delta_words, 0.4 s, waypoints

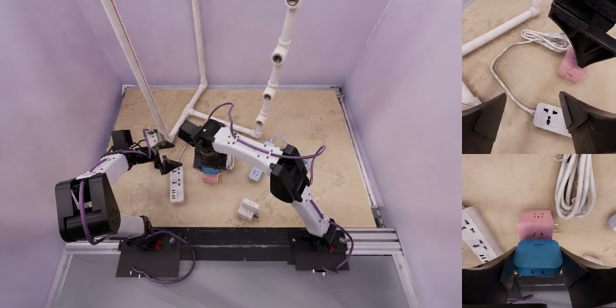R -74 764 356, -1 97 23, 100 2 -7, 65. L -211 749 410, 87 30 39, 41 -1 -91, 87. Camera 855, 0 88 48, 100 0 0

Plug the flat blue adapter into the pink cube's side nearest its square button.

R right 6 down 21 near 4 tipnear 1 tipright 2 close 41 L right 0 tipaway 0 open 1
